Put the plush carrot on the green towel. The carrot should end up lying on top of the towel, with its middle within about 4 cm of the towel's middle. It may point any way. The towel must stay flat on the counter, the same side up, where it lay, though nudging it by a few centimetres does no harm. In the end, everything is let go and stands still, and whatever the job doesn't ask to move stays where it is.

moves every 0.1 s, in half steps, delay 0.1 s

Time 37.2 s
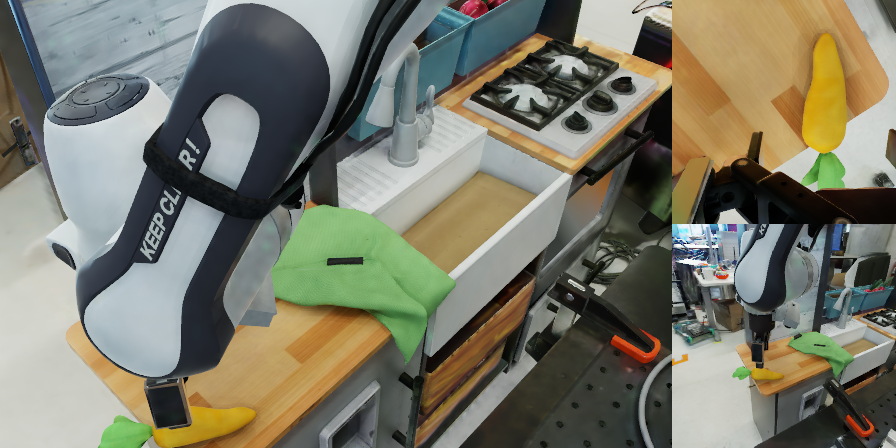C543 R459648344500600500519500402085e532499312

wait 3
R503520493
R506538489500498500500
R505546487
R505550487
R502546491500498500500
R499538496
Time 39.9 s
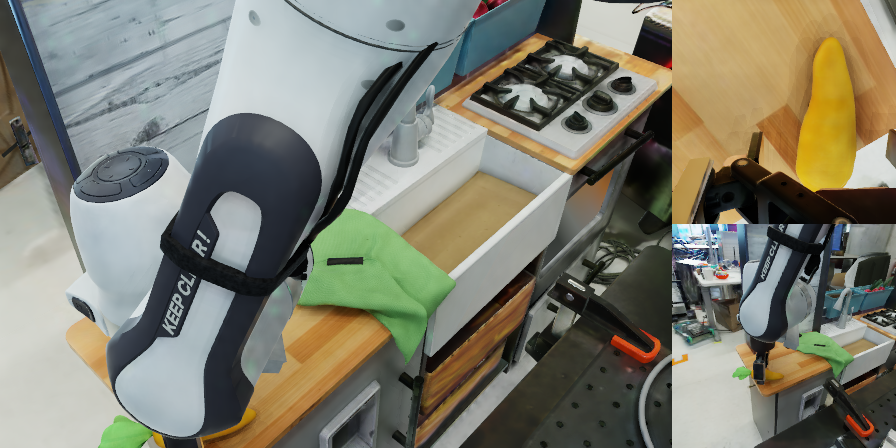C543 R460662342500600500521500402083e528509313

R500500500500500500460
R500500500500500500460
R500500500500500500460
R500500500500500500460
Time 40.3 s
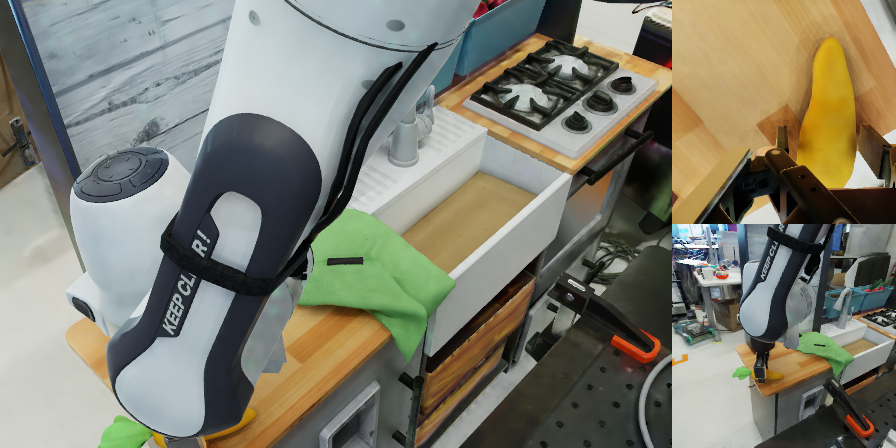C543 R460662342500600500521500402047e528509313

R500500500500500500460
R502500500500500500467
R502500498500500500469
R502500498500500500469
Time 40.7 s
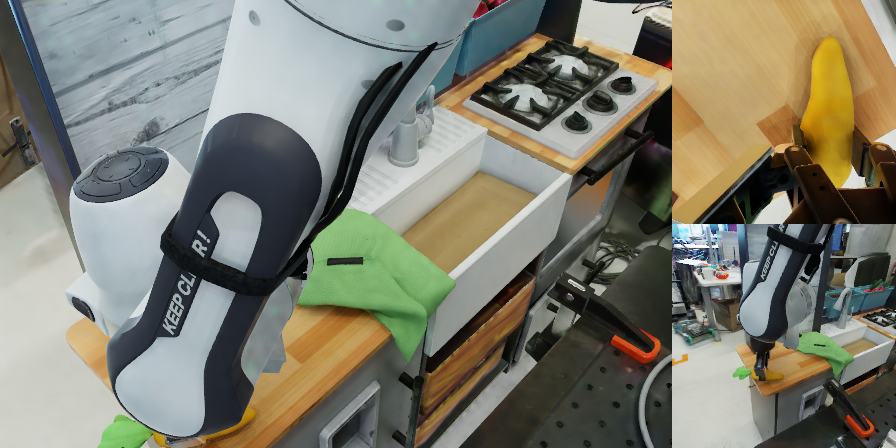C543 R460662342500600500521500402031e528509313

R502500498500500500469
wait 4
R502480500
R502460502
R508436510
R516412519
R536408533
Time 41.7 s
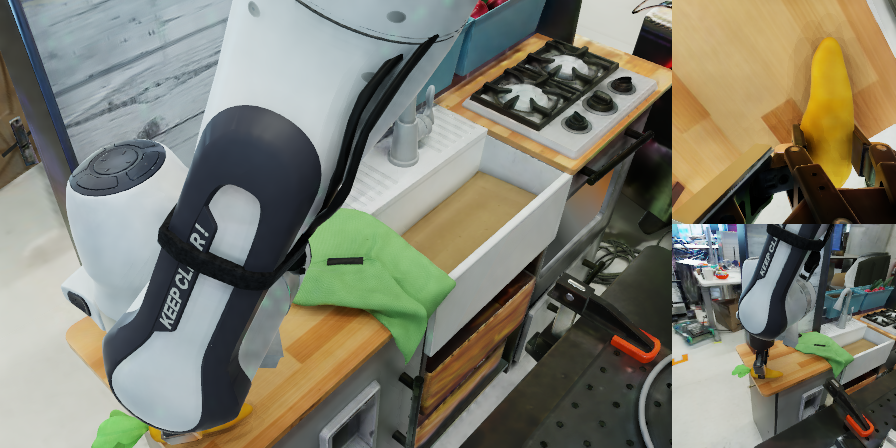C543 R459661342499600501521501402031e528508313

R552410544
R554432532495500495490
R544454515495498495490
R532472495493496495490
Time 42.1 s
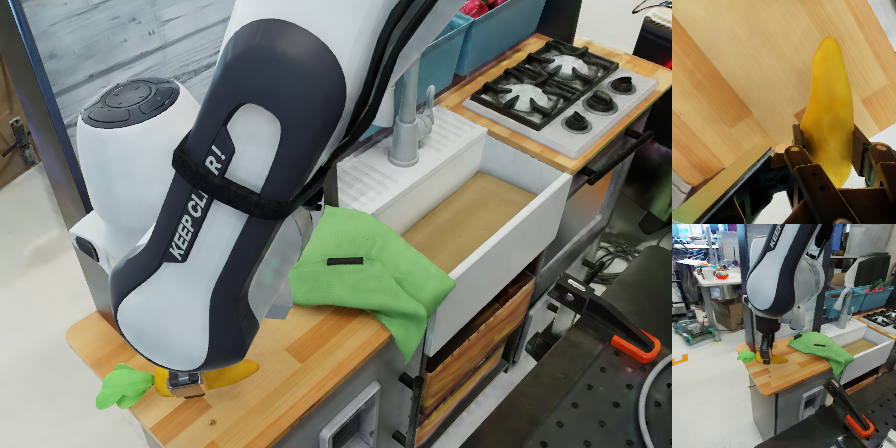C543 R461651350498600502519503402031e532501314

R521482483493496495490
R517484482493494495490
R515482485495496495490
R514482491495496497490
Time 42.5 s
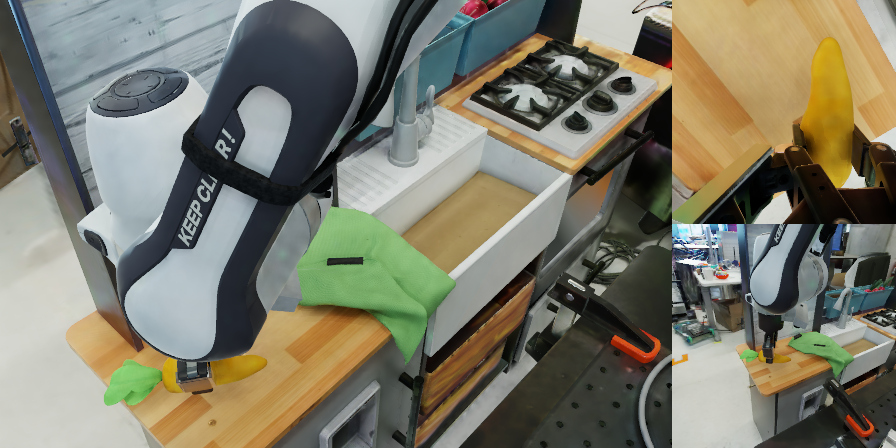C543 R463650350499600501519501402031e534499315

R512484498
R508490500
R504496501
hold
